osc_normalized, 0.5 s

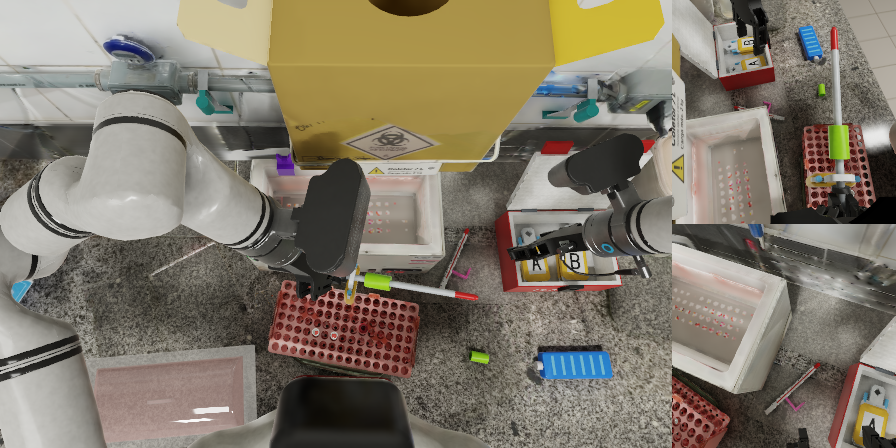R 307 -298 215, 15 15 -98, 41 -91 -8, 55. L 246 9 295, -8 -39 -92, -98 20 0, 8. Camera 149 5 845, 29 0 -96, 1 -100 0

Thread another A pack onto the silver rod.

[0.057, -0.248, -0.286, -0.086, 0.114, -0.226, -0.82, 0.000, 0.000, 0.000, 0.000, 0.000, 0.000, 1.00]
